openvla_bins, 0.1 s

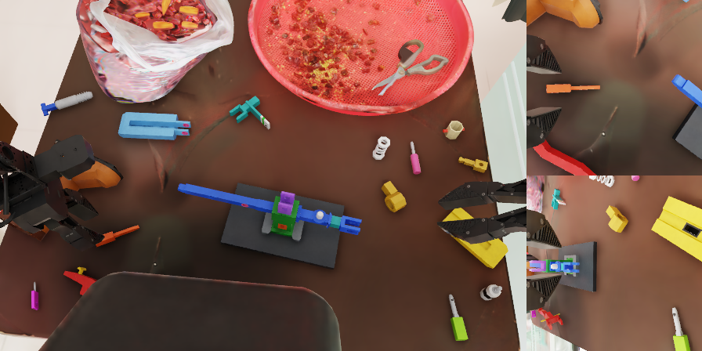R 290 62 685, -68 18 71, -22 87 -44, 32. L -304 91 777, 19 38 90, 39 82 -43, 42. Camera 819, 0 -45 -89

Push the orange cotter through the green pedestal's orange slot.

128 128 128 128 128 128 78 126 129 132 129 126 128 101
